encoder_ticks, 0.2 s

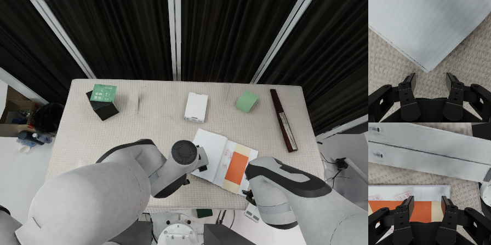R joints 24 -3 -27 -171 68 165 -3, 292 -274 40, 13 26 -96, -93 36 -3, 45. L joints -21 14 -13 -149 13 161 -21, 344 -1 26, -1 3 -100, -94 -34 0, 50. Camera 234 -2 863, 36 0 -93, 4 -100 2
2324,2009,1743,104,2825,3928,2010,45,1804,2206,1903,348,2196,3882,1806,50

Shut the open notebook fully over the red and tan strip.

2340,2084,1747,146,2892,3908,1954,45,1791,2236,1922,359,2224,3909,1788,50
